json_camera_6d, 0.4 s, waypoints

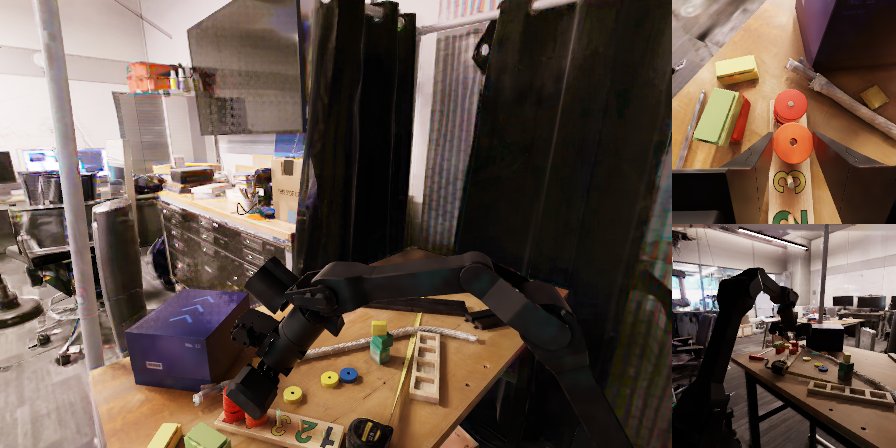R -135 270 545, -55 75 36, 28 -24 93, 33. Camera 480, -1 -97 -25
{"arm": {"position": [-0.135, 0.270, 0.545], "rotation": [-0.786, -0.614, 0.074, 0.278, -0.243, 0.929], "gripper": 0.033}}

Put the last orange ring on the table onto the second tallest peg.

{"arm": {"position": [-0.135, 0.276, 0.547], "rotation": [-0.786, -0.614, 0.073, 0.276, -0.242, 0.930], "gripper": 0.030}}
